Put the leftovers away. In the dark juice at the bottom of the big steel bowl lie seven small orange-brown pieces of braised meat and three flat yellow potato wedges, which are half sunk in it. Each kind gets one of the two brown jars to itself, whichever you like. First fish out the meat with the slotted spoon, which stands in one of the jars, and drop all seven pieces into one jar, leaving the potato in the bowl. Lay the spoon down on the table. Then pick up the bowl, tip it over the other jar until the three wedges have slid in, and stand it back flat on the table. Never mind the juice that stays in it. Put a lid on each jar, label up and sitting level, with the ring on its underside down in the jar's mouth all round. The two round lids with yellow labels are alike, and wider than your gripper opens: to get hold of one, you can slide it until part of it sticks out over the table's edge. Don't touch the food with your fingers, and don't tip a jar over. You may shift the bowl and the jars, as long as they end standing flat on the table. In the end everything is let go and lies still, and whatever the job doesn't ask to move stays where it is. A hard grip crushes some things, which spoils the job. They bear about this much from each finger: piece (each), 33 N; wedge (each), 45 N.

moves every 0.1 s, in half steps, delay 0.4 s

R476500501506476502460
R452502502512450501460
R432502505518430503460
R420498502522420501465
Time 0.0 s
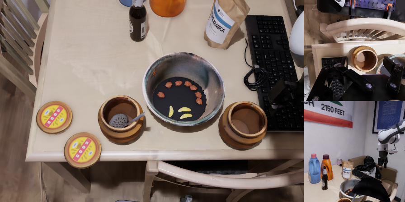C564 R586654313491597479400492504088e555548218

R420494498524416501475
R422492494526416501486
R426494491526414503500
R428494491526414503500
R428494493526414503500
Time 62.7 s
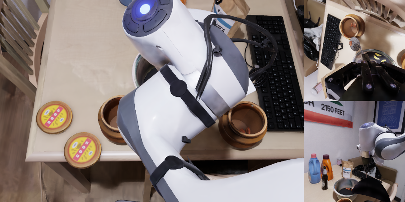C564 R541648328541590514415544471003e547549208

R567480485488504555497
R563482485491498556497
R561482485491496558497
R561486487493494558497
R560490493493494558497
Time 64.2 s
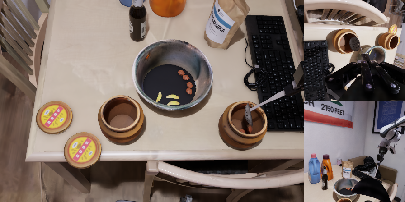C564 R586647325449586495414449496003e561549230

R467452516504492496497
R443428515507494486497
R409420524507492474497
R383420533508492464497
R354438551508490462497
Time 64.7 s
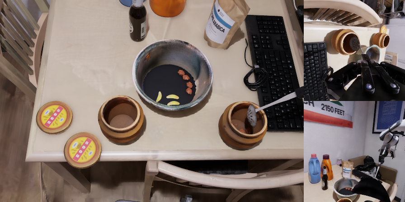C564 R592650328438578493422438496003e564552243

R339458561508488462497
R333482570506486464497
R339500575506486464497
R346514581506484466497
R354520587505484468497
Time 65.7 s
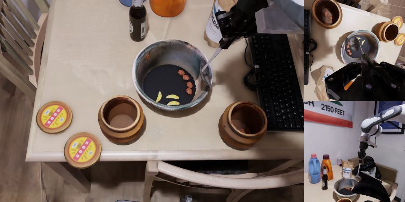C564 R542640354480598494405479478003e552550240

R448578550501490484497
R471586533501492488497
R483590523502494490497
R487592515502494492497
R486594509502494492497
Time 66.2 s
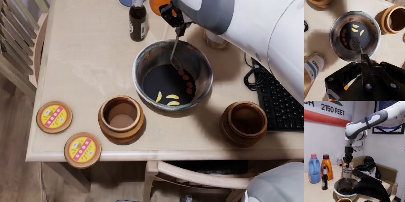C564 R524650367494600496405493470003e545555253

R490566500500496494497
R492538492
R496510490
R498496490
R498492490
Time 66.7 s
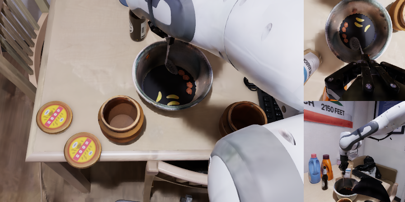C564 R521669373500600497406499466003e541560263

R497492488
R497492488
R497492488
R499494488
R501496488
R504500490
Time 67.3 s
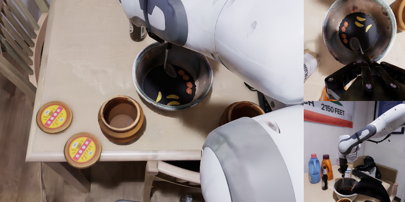C564 R520671373501600497406500466003e541561264

R504500492
R502502494
hold
hold
hold
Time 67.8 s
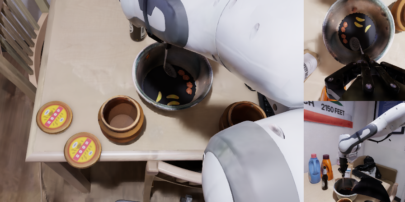C564 R520670372501600497406500466003e541560263

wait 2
R511500483500474500497
R523502467500450500497
R530504455500436502497
R536506452502434502497
R529516467504450504497
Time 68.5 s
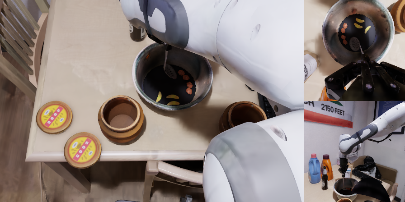C564 R520671371501600497407500464003e541560262

R519526479504466504497
R510524492504480504497
R504518502504488502497
R507510512504492502497
R511506520504492502497
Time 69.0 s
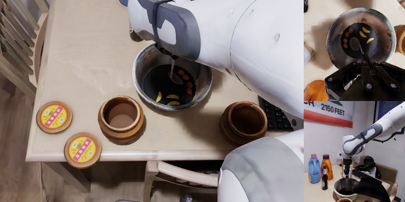C564 R525672364503600496423500437003e543557259

R515504523504494502497
R517504525504494502497
R511506530502494502497
R507506532502494502497
R506506534502494502497
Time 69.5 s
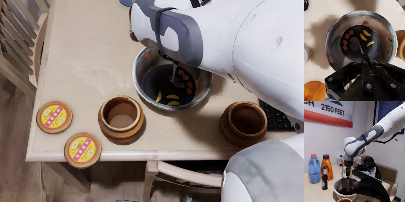C564 R527674363503600497425500434003e544557258

R506506534502496502497
R507508532
R511510530
R515510527
R517510525502494502497
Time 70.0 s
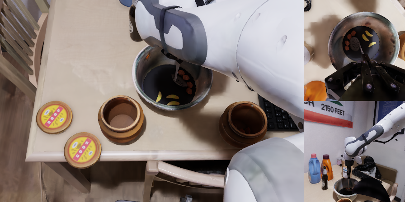C564 R528674364503600497425500434003e544557258

R515510527502494502497
R513510527
R509510532
R508510536
R506508540
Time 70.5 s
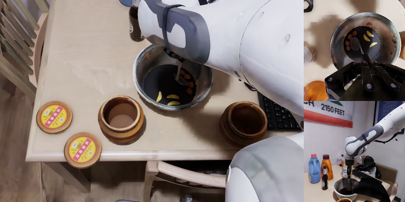C564 R530674365503600497425500434003e544557258

R504510544
R506510542
R508510540
R512510534
R513510529
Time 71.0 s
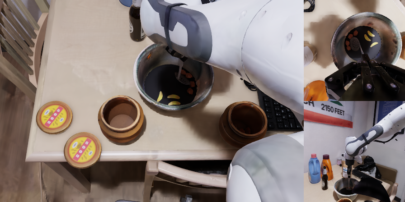C564 R531674365503600497425500434003e545557259

R511508526
R509508526
R507508526
R505508526
R505508526
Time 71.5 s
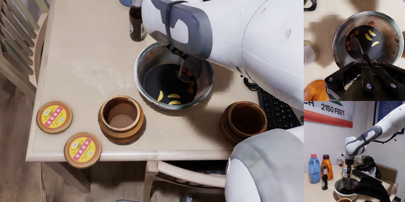C564 R532674367503600498425501434003e545558260

R505508524
R503508518
R498506510
R494502504
R494500498
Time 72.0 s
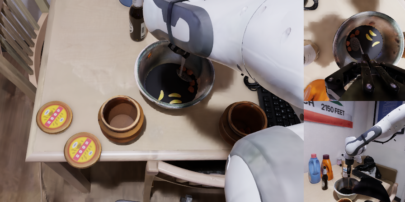C564 R532674368503600498426501433003e545558260

R496500496
R496500494
R498500494
R498500494
R498500494
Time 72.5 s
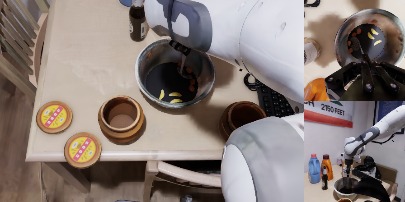C564 R533675371502600498427500432003e545559263

R498500494
R498500494
R498500494
R500500494
R500500496
R502500496
R502500496
R502500496
R502500496
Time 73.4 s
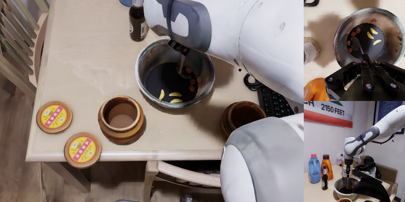C564 R532675371502600498427500432003e545559263

R502500496
R508498502
R514496505
R518494509
R519492511
R517488513
R515486517
R515482519
R513478521
R513476521
R511474522502498502497
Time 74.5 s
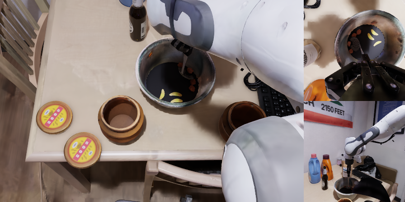C564 R534675371502600498426500432003e545559263

R507474516504496498497
R500474510506496496497
R494476502510496492497
R490474496513496485497
R483478487519498479497
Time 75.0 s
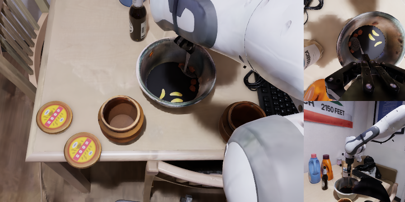C564 R536673372502600498427500432003e545559262

R477482481525500477497
R473484475529502475497
R471484471531502475497
R471484469533502472497
R468484467535502472497
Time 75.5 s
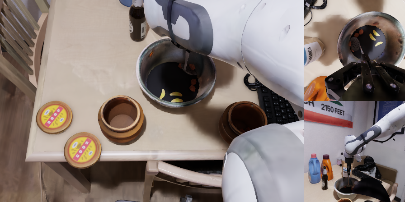C564 R534671371509600503429509430003e544558259

R466478467535502474497
R463472468533500476497
R460456466531500481497
R456444466529500483497
R454426462525500485497
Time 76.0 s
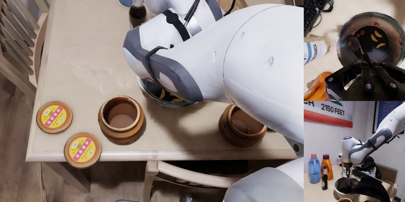C564 R528671365528594518433532434003e542554252

R454414458519500487497
R469428469516500491497
R483446483512500493497
R498468494510502496497
R504482502508502498497
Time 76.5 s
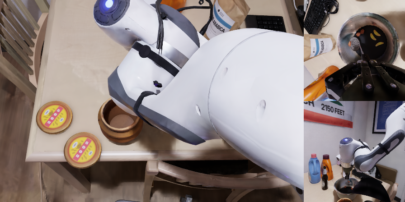C564 R519665358538588530438548438003e541552244

R502486504508502498497
R500486506508500498497
R498486504506500498497
R498488502
R500492500
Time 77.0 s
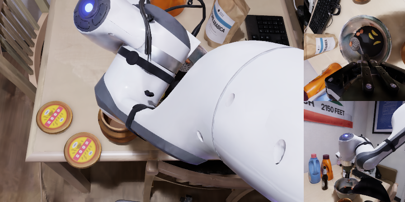C564 R517660355540586532438551440003e543550239

R502496500
hold
hold
hold
hold
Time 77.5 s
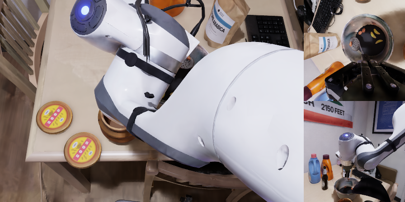C564 R517658356541585534439553441003e543550239

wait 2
R515482477500514502497
R532462453498528502497
R545450432498540504497
R550446420498544508497
R558458413498548510497
R564472411497550512497
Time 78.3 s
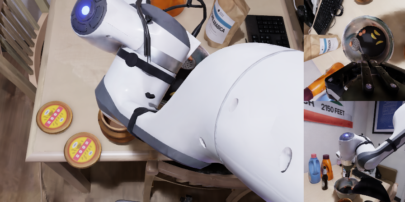C564 R520657354543584532436554444003e544549236

R572486411495550516497
R578492412495550518497
R584494418495548524497
R589494422495546530497
R585490436494538538497
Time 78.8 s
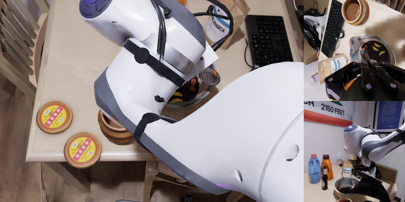C564 R532649340549586517421551466003e549548227

R580486446494530544497
R570484465494518552497
R563482479497508556497
R558484493497500560497
R556486505501498562497
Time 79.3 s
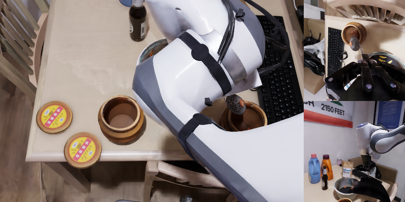C564 R550647327538593501408538489003e556548216

R557490513501496562497
R561490521503496562497
R563490527503496560497
R567490529503496560497
R571496531501496558497
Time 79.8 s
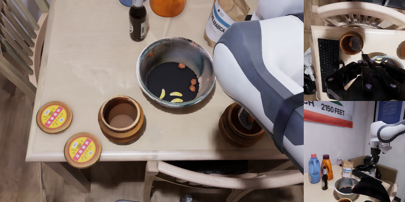C564 R563645322505600495400504494003e564549208

R576500533499498556497
R578508539498498554497
R580514542498496552497
R578520545498496546497
R580524546498496540497
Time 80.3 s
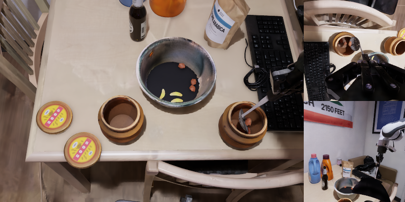C564 R575644321466594496406466494003e568550212

R568522547499496528497
R560522547501496518497
R538504542500496500497
R520482535501496488497
R486454541507492474497
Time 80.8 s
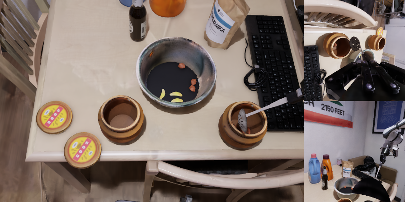C564 R585646321435576495424435495003e566550230

R462432546510488465497
R429428567514480459497
R402432585518474459497
R381450604520462461497
R371470618520454461497
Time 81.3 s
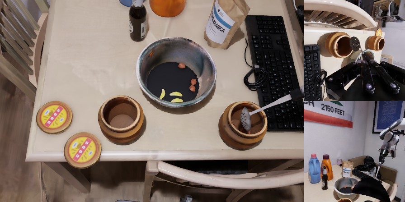C564 R586647325440579489421439492003e562551241

R372490628520448461497
R378504632518446461497
R386520633520444463497
R394530633520440465497
R402538631523438469497
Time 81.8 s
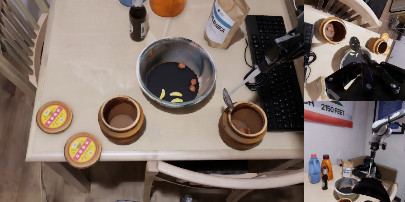C564 R561637339462591485416459465003e559549235

R406542626523438471497
R419550616523442475497
R433556603523444477497
R458568584519452483497
R479578567517456485497
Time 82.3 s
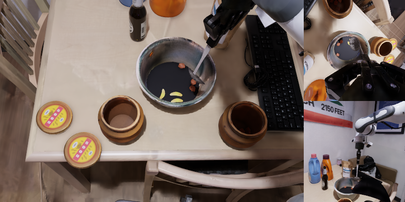C564 R537641356485598485428479433003e547552246

R498586550516462489497
R508594538516466491497
R511600528514468493497
R511602522514468495497
R509574520512476497497
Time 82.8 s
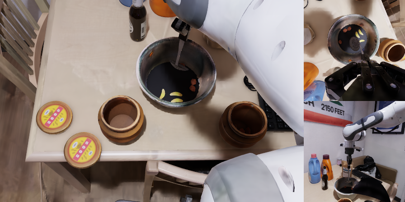C564 R528654366498600492449492414003e538556255

R507544520510484498497
R505516522508490500497
R503502524508494500497
R503498524508494502497
R503498524508496502497
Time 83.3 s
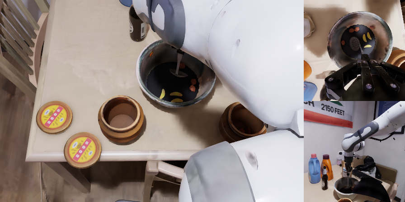C564 R529670367502600495462497407003e535558258

R501500520506496500497
R501502512
R498504508
R498504504
R498504502
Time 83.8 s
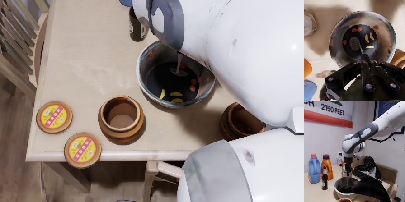C564 R530670369502600498465499407003e535558258

R498502502
hold
hold
hold
hold
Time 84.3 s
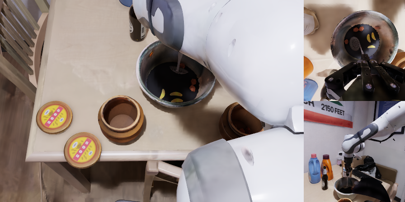C564 R529670370502600499465500406003e535559259

hold
R498508502500504502497
R500516500500508502497
R500524498500510502497
R502530496500512502497
R504526496500510500497
R504522496500508500497
R504514500500508500497
R506508504500506502497
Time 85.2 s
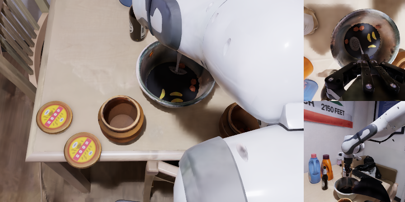C564 R529672370502600499464500407003e534559260

R506504506500506502497
R506502510
R507502512
R505502512
R503502512
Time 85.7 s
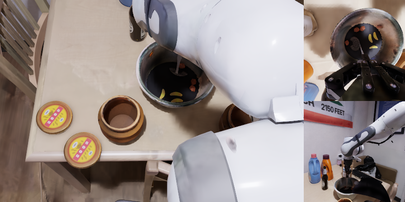C564 R530675371502600499462500408003e533560261

R503502512
R502502510
R504502510
R504500508
R504500508
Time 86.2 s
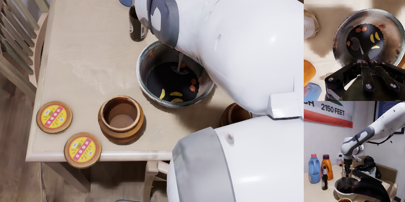C564 R531675373502600500461501408003e533561262

R506500510
R506500510
R504500506
hold
hold
